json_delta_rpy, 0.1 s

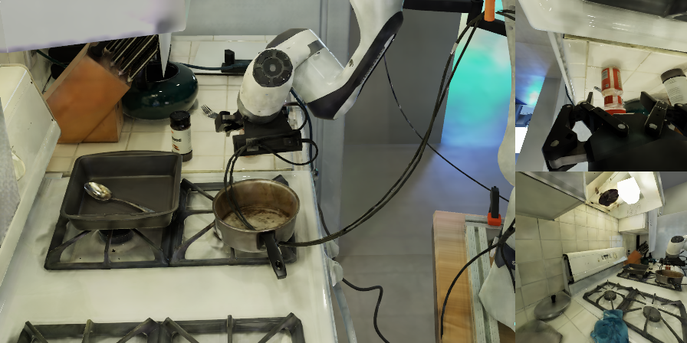R 551 -335 66, 25 -63 -74, 93 36 1, 89. Camera 293 1054 857, 14 -83 -54, -99 -17 0

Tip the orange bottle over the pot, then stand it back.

{"arm": {"position": {"x": -3.8, "y": 9.3, "z": 16.3}}}
